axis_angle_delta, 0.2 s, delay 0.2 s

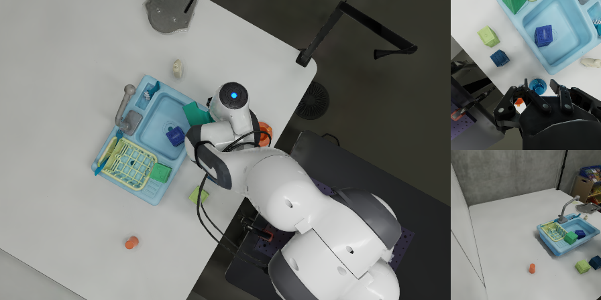R 470 -170 181, 7 14 -99, 78 -63 -3, 63. Camera 391 -66 1319, 1 -4 -100, -88 -48 1

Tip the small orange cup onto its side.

position: -0.3 6.3 2.1; rotation: 0.89 0.01 0.46 4.6; gripper: 6.8
